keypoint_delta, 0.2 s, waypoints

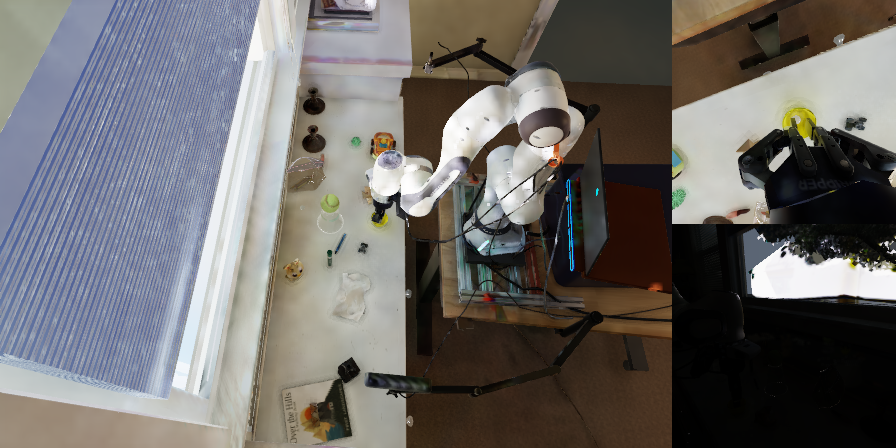R 151 1351 721, 0 100 0, -39 0 -92, 22. Camera 1394, 0 89 46, 100 0 0

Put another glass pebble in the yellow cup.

R492466506502500505498501497
